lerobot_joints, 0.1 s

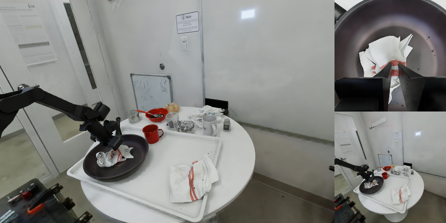R joints 15 131 85 -24 6 15, 475 111 85, 35 -2 -93, -1 -100 2, 7. Camera 134 -527 554, 70 57 -43, 57 -81 -14
{"j1.pos": 15.4, "j2.pos": 131.5, "j3.pos": 84.9, "j4.pos": -23.5, "j5.pos": 6.3, "j6.pos": 14.5, "grip.pos": 8}

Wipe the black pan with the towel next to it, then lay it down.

{"j1.pos": 17.1, "j2.pos": 133.8, "j3.pos": 88.4, "j4.pos": -27.4, "j5.pos": 5.3, "j6.pos": 16.0, "grip.pos": 0}
